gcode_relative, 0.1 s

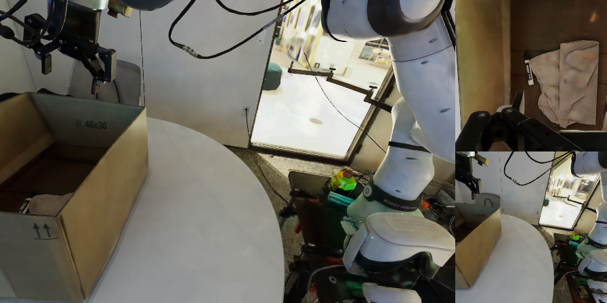R 816 116 386, 35 -10 -93, -93 -17 -33, 87. Camera 458 538 551, 3 -85 -52, -98 -12 14

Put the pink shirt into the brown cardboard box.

G91 G1 X0.0 Y0.0 Z0.0 A-0.1 B-0.1 C0.0 S87.1
